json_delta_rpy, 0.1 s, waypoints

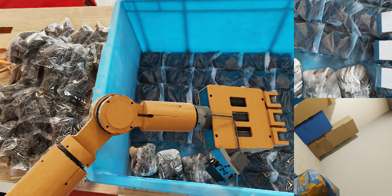R 326 -426 123, 93 2 -37, 0 100 4, 114, tips -129 -30 147, -226 -162 111, -204 -195 108, -176 -221 95. L 503 -105 98, -23 53 -81, 82 -34 -46, 61, tips -133 57 131, -155 127 129, -130 153 128, -103 176 116. Camera 389 -72 758, 32 22 -92, 17 -97 -17

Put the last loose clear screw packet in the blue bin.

{"right": {"position": {"x": -0.8, "y": 1.2, "z": -1.8}, "rotation": {"roll": 0.0, "pitch": 0.1, "yaw": 0.0}, "index": {"index_x": 0.4, "index_y": 0.3, "index_z": 0.4}, "middle": {"middle_x": 1.1, "middle_y": 0.7, "middle_z": 0.9}, "ring": {"ring_x": 0.7, "ring_y": 0.5, "ring_z": 0.7}}, "left": {"position": {"x": 0.7, "y": 4.0, "z": 69.2}, "rotation": {"roll": 0.0, "pitch": -0.8, "yaw": -0.1}, "grip": 0.49, "index": {"index_x": -0.8, "index_y": 0.8, "index_z": 0.0}, "middle": {"middle_x": -0.7, "middle_y": 0.6, "middle_z": -0.1}, "ring": {"ring_x": 1.1, "ring_y": -1.2, "ring_z": 0.0}}}
